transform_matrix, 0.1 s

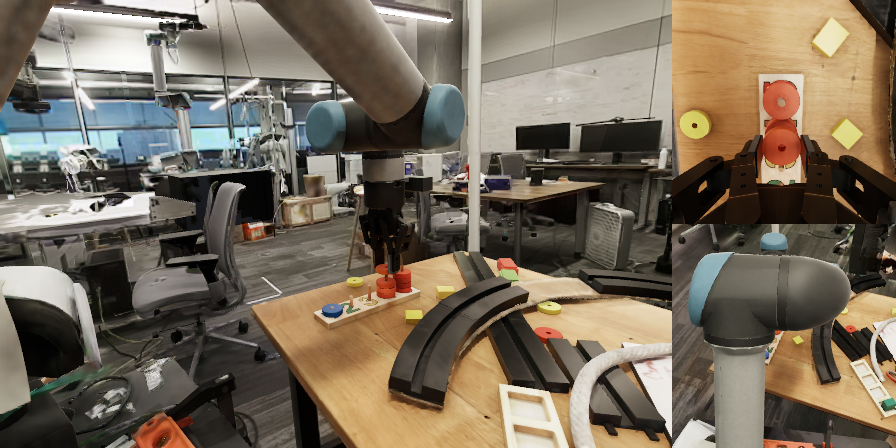R 612 233 83, 0 0 -100, -8 -100 0, 33. Camera 162 -228 302, 58 79 -22, 80 -60 -5
matrix: 0.997 -0.080 0.000 0.612 -0.080 -0.997 -0.003 0.233 0.000 0.003 -1.000 0.083; gripper: 0.033

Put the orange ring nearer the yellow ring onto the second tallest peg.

matrix: 0.997 -0.078 -0.002 0.612 -0.078 -0.997 -0.001 0.234 -0.002 0.002 -1.000 0.080; gripper: 0.017
